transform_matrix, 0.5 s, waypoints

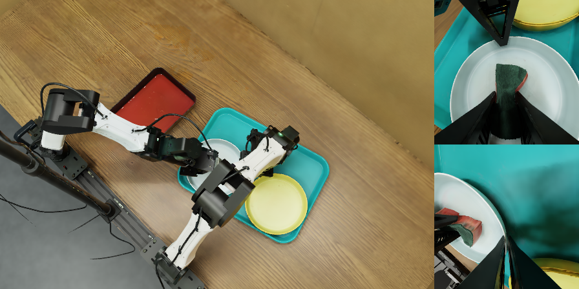R 359 -195 26, -23 27 -94, 61 -71 -35, 3. L 294 -107 30, 45 -47 -76, -82 -55 -14, 32. Camera 67 -370 1301, 22 22 -95, 70 -71 0
right matrix: 0.759 0.611 -0.225 0.359 0.652 -0.708 0.272 -0.195 0.007 -0.354 -0.935 0.026; gripper: 0.003
left matrix: 0.349 -0.822 0.450 0.294 -0.687 -0.551 -0.474 -0.107 0.638 -0.143 -0.757 0.030; gripper: 0.032

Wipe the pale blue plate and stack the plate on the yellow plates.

right matrix: 0.768 0.598 -0.228 0.359 0.641 -0.722 0.263 -0.195 -0.007 -0.348 -0.937 0.076; gripper: 0.000
left matrix: 0.351 -0.827 0.439 0.295 -0.682 -0.547 -0.485 -0.107 0.642 -0.130 -0.756 0.122; gripper: 0.000
